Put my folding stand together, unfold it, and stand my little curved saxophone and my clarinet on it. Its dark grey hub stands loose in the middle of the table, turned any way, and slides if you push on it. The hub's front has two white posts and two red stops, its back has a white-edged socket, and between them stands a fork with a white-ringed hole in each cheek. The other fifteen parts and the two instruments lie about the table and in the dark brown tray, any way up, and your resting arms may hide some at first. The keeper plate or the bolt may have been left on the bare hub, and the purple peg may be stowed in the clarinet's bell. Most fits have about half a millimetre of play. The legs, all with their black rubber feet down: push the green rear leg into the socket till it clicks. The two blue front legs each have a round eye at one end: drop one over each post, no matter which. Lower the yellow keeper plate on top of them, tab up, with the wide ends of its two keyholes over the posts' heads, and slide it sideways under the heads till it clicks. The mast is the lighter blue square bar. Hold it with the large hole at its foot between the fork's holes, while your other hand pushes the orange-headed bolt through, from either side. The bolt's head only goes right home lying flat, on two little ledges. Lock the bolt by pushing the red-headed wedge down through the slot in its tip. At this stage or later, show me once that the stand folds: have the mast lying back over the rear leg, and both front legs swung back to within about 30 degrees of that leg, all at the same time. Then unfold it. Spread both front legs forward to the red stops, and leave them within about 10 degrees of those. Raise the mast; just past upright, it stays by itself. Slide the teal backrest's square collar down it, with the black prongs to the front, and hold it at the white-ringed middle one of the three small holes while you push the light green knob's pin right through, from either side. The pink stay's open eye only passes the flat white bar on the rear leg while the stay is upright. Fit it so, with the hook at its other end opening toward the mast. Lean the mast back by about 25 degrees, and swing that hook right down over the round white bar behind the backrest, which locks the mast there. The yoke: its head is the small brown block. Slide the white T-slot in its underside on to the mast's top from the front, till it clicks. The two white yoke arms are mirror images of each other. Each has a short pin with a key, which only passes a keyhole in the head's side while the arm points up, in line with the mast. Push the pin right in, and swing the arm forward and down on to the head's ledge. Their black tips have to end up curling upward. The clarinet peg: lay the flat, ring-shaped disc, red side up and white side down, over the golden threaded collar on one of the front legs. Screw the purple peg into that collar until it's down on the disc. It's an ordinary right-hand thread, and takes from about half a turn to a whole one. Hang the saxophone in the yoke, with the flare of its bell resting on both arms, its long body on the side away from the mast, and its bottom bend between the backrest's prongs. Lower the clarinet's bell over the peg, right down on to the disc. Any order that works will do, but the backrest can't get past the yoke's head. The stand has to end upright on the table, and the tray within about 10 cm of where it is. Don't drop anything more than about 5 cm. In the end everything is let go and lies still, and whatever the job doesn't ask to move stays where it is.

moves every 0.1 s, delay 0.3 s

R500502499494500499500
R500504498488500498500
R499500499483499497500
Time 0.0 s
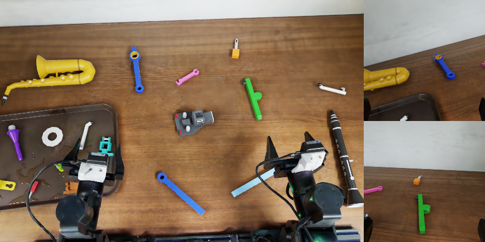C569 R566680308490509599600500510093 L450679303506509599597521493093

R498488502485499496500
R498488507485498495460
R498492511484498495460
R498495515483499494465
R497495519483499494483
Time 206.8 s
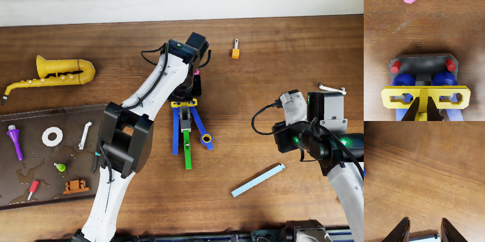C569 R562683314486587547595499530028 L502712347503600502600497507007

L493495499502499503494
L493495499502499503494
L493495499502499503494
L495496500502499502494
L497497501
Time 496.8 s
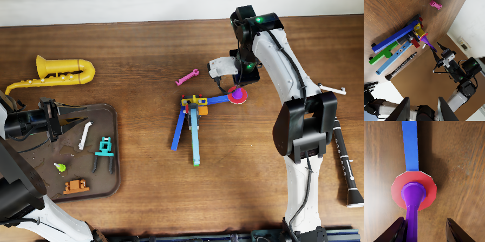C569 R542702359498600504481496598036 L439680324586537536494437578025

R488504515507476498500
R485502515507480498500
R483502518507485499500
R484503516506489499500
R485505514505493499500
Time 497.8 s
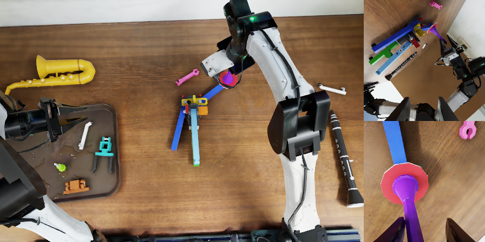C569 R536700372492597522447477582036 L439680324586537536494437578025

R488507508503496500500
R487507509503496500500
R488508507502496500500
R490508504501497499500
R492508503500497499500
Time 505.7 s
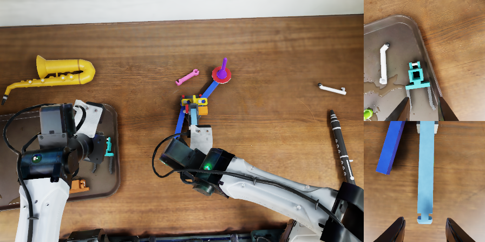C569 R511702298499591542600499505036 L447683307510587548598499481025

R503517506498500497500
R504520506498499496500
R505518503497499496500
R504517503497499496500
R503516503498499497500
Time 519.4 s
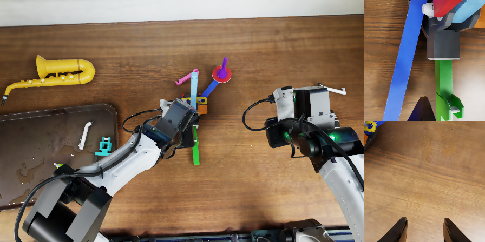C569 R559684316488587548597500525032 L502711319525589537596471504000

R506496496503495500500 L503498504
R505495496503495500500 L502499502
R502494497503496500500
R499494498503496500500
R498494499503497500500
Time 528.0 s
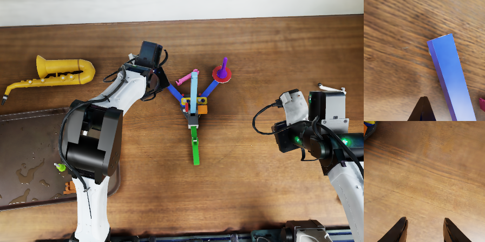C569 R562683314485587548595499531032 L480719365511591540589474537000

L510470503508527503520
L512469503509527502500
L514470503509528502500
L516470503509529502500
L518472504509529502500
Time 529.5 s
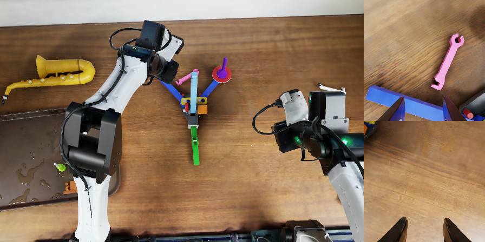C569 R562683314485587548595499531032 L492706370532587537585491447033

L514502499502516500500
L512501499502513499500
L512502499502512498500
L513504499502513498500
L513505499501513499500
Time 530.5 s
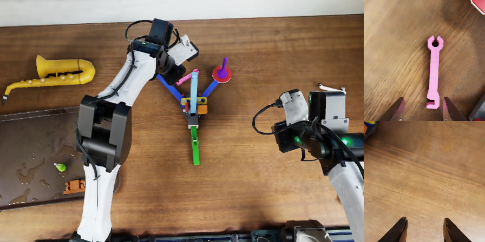C569 R562683314485587548595499531032 L499712371537588530560501420033

L507497497499503496500
L506498498499502497500
L504498499
L502499499
hold
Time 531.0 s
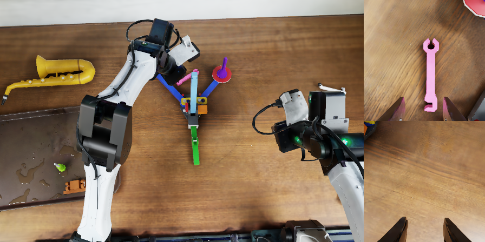C569 R562683314485587548595499531032 L500712371539587529558501418033

hold
hold
hold
L504508503500501500500
L508515505
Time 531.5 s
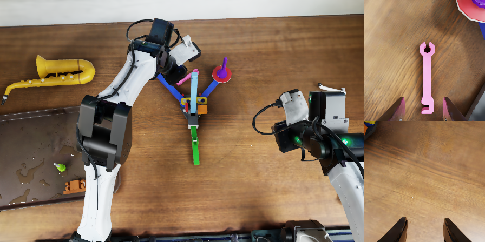C569 R562683314485587548595499531032 L501711371541587528557500418033

L508515504
L508515504
L507511507
L507509508
L504507506
L503507505
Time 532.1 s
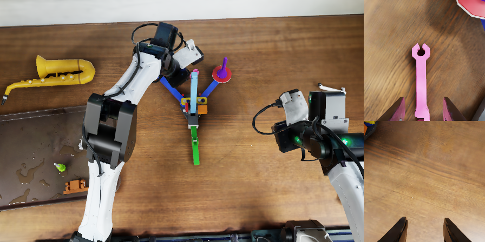C569 R562683314485587548595499531032 L503717371541587526556498417033

L503505507502499500500
L503505507
L503507506
L503507506
L503507506
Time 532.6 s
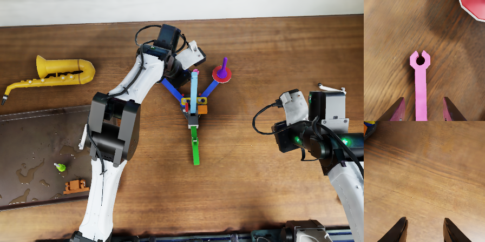C569 R562683314485587548595499531032 L505720372542587526555499416033

L501505506
L500502505
L500500505
L499500505
L499500505
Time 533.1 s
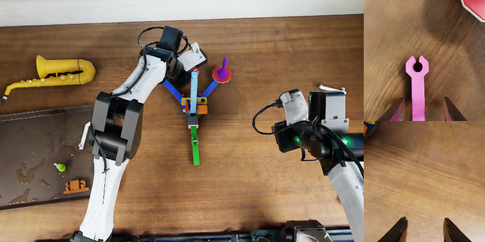C569 R562683314485587548595499531032 L506722373542587526554499416033

L499500505
L499501503
L499501503
L498501502
L499501501
hold
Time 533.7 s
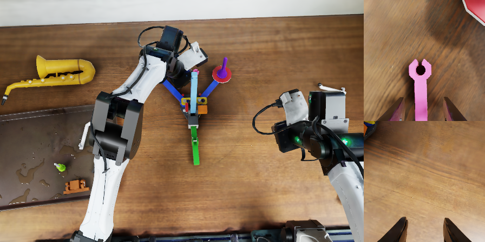C569 R562683314485587548595499531032 L507722374542587527554500416033

hold
L500500500500500500467
L500500500500500500467
L500500500500501500488
L500500500500501500492
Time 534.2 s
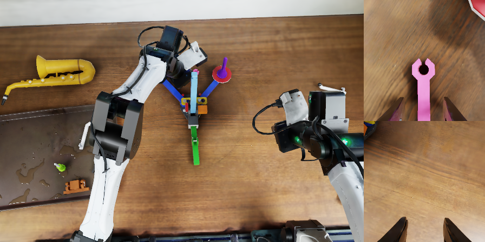C569 R562683314485587548595499531032 L506722374541587528556500417023

L500500500500501500492
L500500499500500500492
hold
hold
hold
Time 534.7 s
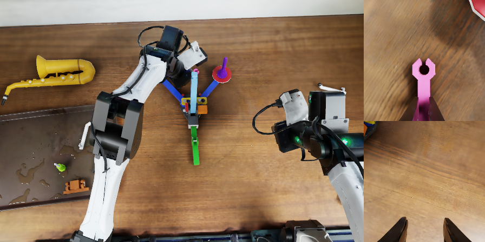C569 R562683314485587548595499531032 L506722374541587528556500417009

hold
R508493495500506500500 L500489499
R517486491500512500500 L500478500
R528483491502517500500 L507465503503502498492
R537481494504519500500 L516453509509503495492
R531487495503516500500 L517456508509503494492
R528492496502514500500 L522450507511504493492
R529494496502513500500 L528440509514506490492
R532495495502514500500 L532432510516507489492
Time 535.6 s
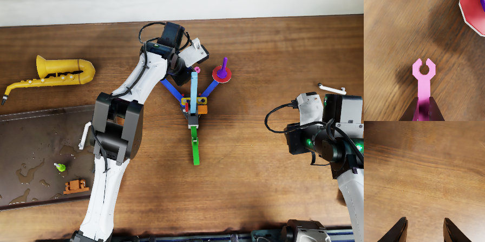C569 R570680311492587548599500516032 L508719374541587527555500416009

R530494495502513500500 L534428507517508488492
R528494495502512500500 L534430504517508488492
R526494495502511499500 L532433500516509488492
R517494497502507499500 L531438494514509489492
R508495498502503499500 L530442490513510490492
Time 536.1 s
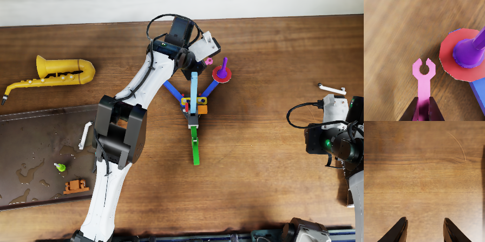C569 R583680309501587549600500497032 L518708377550579536550508414009

R503495499 L529448486512510491492
R502495499 L528451481511511492492
R503495499 L528453478511512493492
R502495499 L527454476511512493492
R502496500 L527455472511512493492
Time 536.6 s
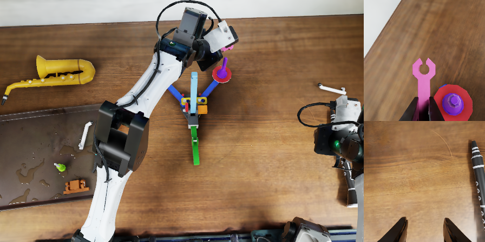C569 R587679308505587549599500489032 L531690378563564544543518412009

R501497500 L526457467510512494492
L525460465509512495492
L522468461507513497492
L519476456506513499492
L517481456505512500492
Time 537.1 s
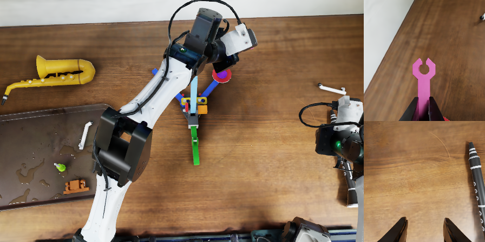C569 R588678308506587550599500488032 L543679370573554542533527409009

L511491456502510502492
L506499457499509504492
L501505459498508506492
L496511461496506508492
L492515462495505509492
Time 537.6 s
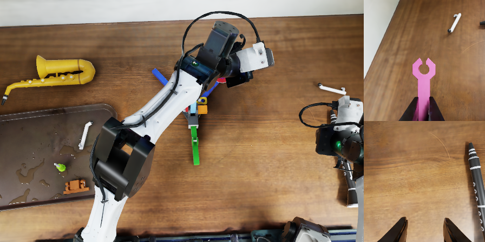C569 R588678308506586550599500489032 L552677355577554533520529406009

L490517466495503509492
L487518469495502510492
L484520470494502510492
L483520471494501510492
L482520473494501510492
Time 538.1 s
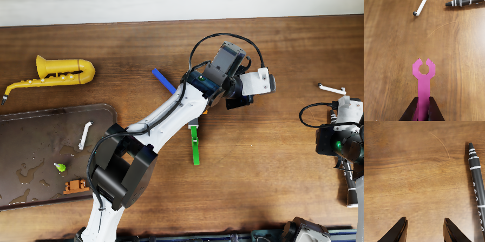C569 R588678308506586550599500489032 L551688340572566522510520403009

L482521473494501511492
L482521474494501511492
L482523475495500510492
L482526477495500509492
L482526479495500509492
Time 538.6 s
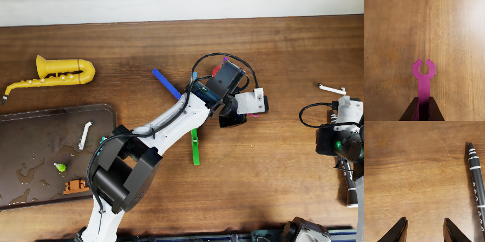C569 R588678308506586550599500489032 L546701329561578511507509401009

L486517485497500506492
L488517488497500505492
L489519489498500504492
L491520490498500503492
L492520490498500503492
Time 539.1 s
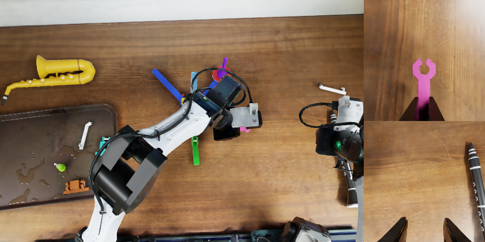C569 R588678308506586550599500489032 L541711322552585506507503400009

L493518491497500503492
L493518492497500503492
L494519493498500503492
L494517493498500502492
L494517493498500502492
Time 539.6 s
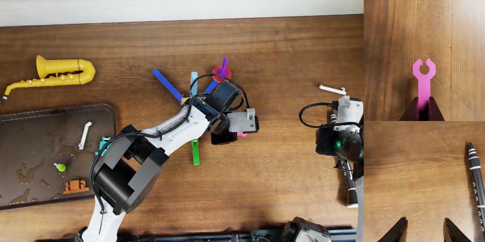C569 R588678308506586550599500489032 L540716321551586505507502400009

L494517493498500503492
L494516493497500503492
L493514493497500503492
L494511494
L494509494
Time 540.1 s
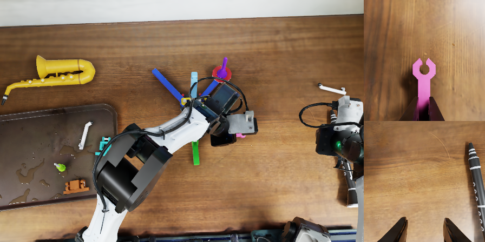C569 R588678308506586550599500489032 L540719321551586505507502400009

L494508494
L494508494
L494508494
L496507496
L497504498
L498503499
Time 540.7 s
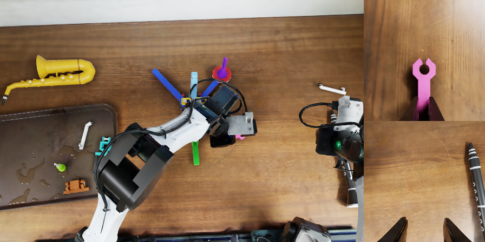C569 R588678308506586550599500489032 L539721320550587504507501400009

hold
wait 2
L499501499500500500516
L499500499500500500516
L500500499500500500512
hold
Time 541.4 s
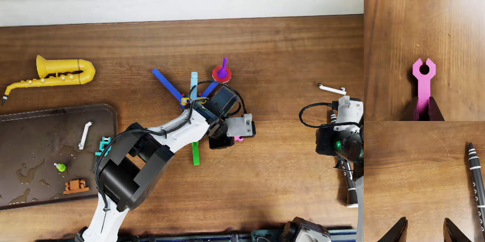C569 R588678308506586550599500489032 L538722319549587503507500400010

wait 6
L493489501
L485479500
L478470499499499502500
L473462502500498503500
L468461506501496505506
L464465507502494508506
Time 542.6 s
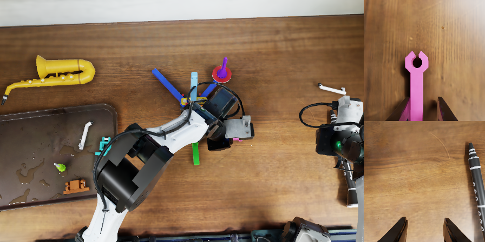C569 R588678308506586550599500489032 L536722317547588501506498400023

L464471507502494509500
L462474508503494509500
L460475507503494509500
L458476506503495509500
L455478504502495509500
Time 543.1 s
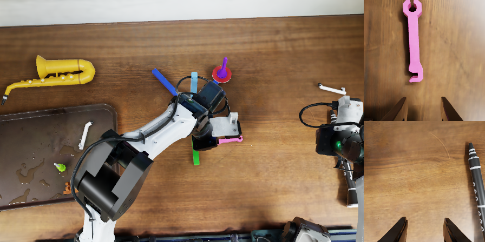C569 R588678308506586550599500489032 L522714314535594497513492401029

L454481502501495509500
L454483501501496508500
L454483501501496508500
L453483500501497508500
L453484500501497509500
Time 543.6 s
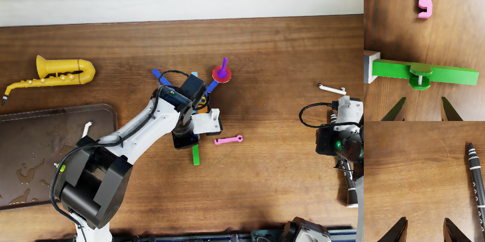C569 R588678308506586550599500489032 L505709313521598496521492403029

L453485499502497509500
L453486498502497509500
L453487497501497509500
L452487497501497509500
L451488497500497509500
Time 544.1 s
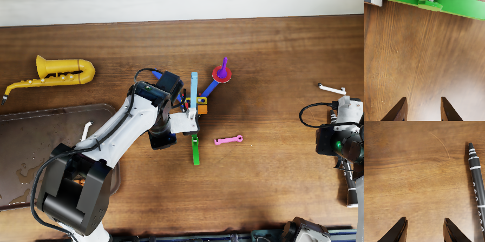C569 R588678308506586550599500489032 L487706311510599493528491405029

L452488497500497509500
L452489497500498509500
L451489495500498510500
L451490494500498510500
L451490494500498511500
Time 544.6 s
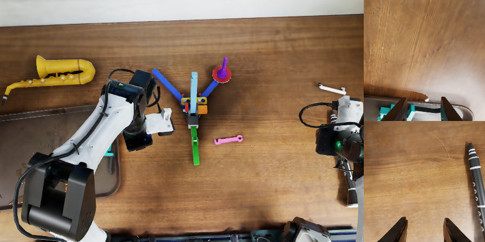C569 R588678308506586550599500489032 L469704309498599490535491407029

L450491494499497511500
L450491493499497511500
L450492492499497512500
L450493491499498512500
L450493491498497513500
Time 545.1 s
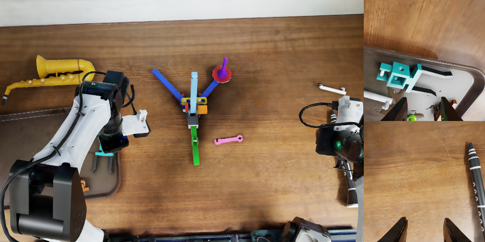C569 R588678308506586550599500489032 L451703306487598486542492410029

L451495491498497513500
L455496492498497513500
L460497492498497512500
L465497494498498511500
L474498496498499508500
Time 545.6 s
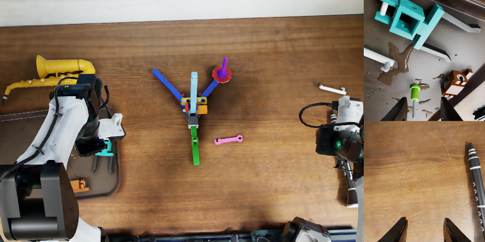C569 R588678308506586550599500489032 L433703302475595481549495413029

L478499496498499508500
L481501496498498507500
L481503496497498507500
L483503496498498506500
L484502496498498506500
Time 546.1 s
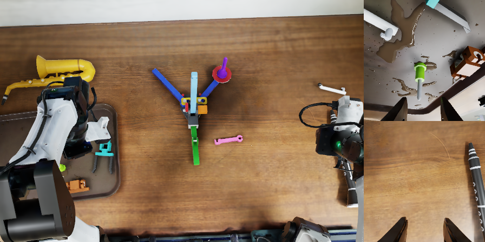C569 R588678308506586550599500489032 L423703300466591478552499414029

L485501496498498506500
L485501496498497505500
L486501496498497505500
L488501497499498504500
L491500498499498503500
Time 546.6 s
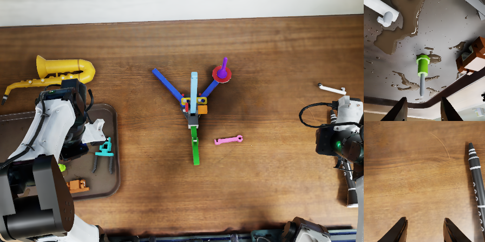C569 R588678308506586550599500489032 L419704299461589475553500415029

L493499498
L494499499
L494499500
L494499500
L495498500
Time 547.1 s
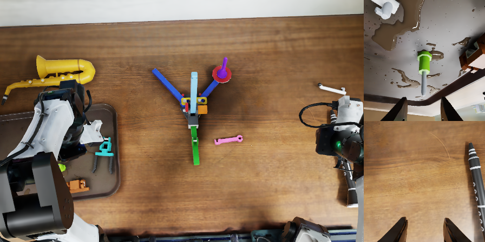C569 R588678308506586550599500489032 L417705299459588474554500416029

L497498501
L498498502
L499499502
L499499502
L500498502
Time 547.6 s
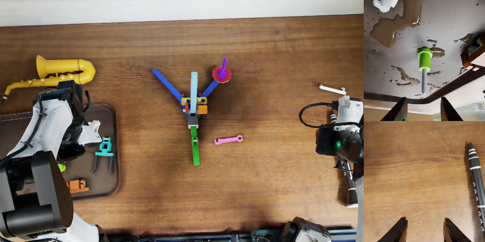C569 R588678308506586550599500489032 L416705298459587473555500416029

L500498502
L500498502
L500498502
L500499502
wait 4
L495508497
L491515494
L492515491
L494518484495502499500
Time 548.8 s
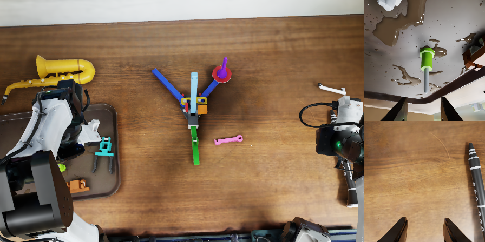C569 R588678308506586550599500489032 L415705299458587474555501417029

L495518485495503499500
L495518484495503499500
L497514485494503499500
L498513486495503499500
L498514488495503499500
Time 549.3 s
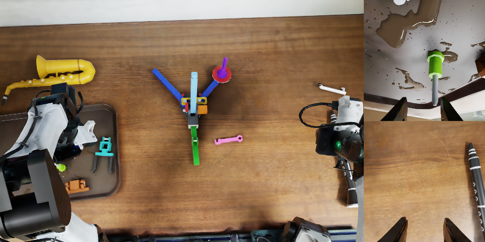C569 R588678308506586550599500489032 L412709299458588476557505418029

L499514487495503499500
L499514487495503499500
L498514487495503499500
L498513487495502499500
L500511487495502499500
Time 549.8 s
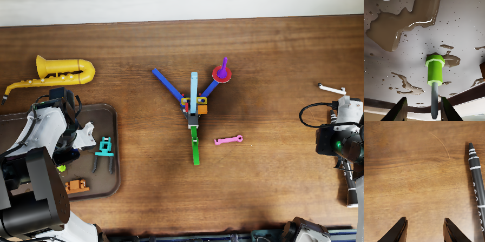C569 R588678308506586550599500489032 L410712298458587476557505418029

L501509488495502499500
L501508489496503499500
L501507490496503498500
L502507489496502498500
L502506490496502499500
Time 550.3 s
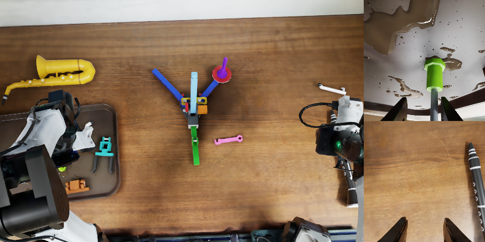C569 R588678308506586550599500489032 L409714297458587475557504418029

L502505492497502499500
L501503496
L501501498
hold
L500500500500500500471
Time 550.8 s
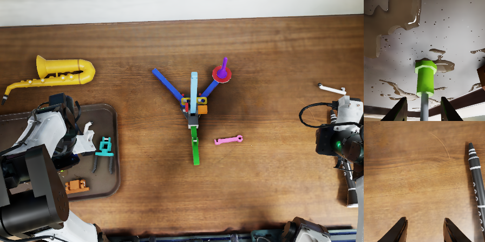C569 R588678308506586550599500489032 L410715295458587473556501417029

L500500500500500500471
L500499500500500500491
L500500500500500500495
L500500500500500500495
L500500500500500500495
